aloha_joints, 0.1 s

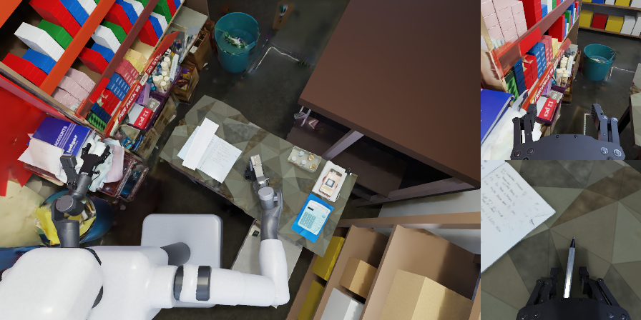R joints -18 53 -1 -91 39 27 17, 408 -413 15, 64 19 -74, 28 -96 0, 29. L joints 21 8 -4 -121 -8 24 -8, 470 229 192, 96 -14 -26, -14 -99 1, 72. Camera 143 -358 1225, 24 0 -97, -1 -100 0
[0.371, 0.143, -0.077, -2.104, -0.146, 0.417, -0.132, 1.00, -0.311, 0.925, -0.024, -1.588, 0.681, 0.476, 0.291, 0.40]

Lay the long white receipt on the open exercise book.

[0.371, 0.143, -0.077, -2.104, -0.146, 0.417, -0.132, 1.00, -0.325, 0.958, -0.006, -1.657, 0.692, 0.534, 0.291, 0.41]
